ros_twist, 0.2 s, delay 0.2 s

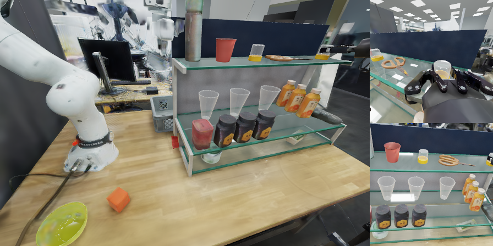R 756 -319 468, 92 37 -13, 38 -93 0, 50. Camera 180 577 537, 80 -25 -55, -28 -96 3

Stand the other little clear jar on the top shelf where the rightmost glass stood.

twist: {linear: {x: -0.081, y: -0.032, z: 0.029}, angular: {x: 0.00, y: -0.01, z: -0.03}}
gripper: {position: 0.072}
